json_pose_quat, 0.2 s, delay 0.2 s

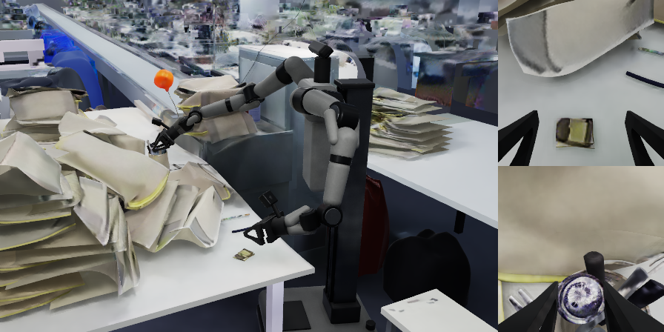R 651 -404 108, 78 7 -62, 9 -100 0, 37. L 286 432 102, 70 -61 -37, -66 -75 0, 75. Camera 443 1799 812, -10 -93 -34, -99 10 0
{"right": {"position": [0.651, -0.404, 0.108], "rotation": [0.018, -0.899, -0.039, -0.436], "gripper": 0.037}, "left": {"position": [0.286, 0.432, 0.102], "rotation": [0.197, 0.776, -0.290, 0.524], "gripper": 0.075}}

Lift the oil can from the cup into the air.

{"right": {"position": [0.651, -0.407, 0.128], "rotation": [0.016, -0.898, -0.037, -0.438], "gripper": 0.031}, "left": {"position": [0.293, 0.414, 0.108], "rotation": [0.205, 0.772, -0.302, 0.521]}}
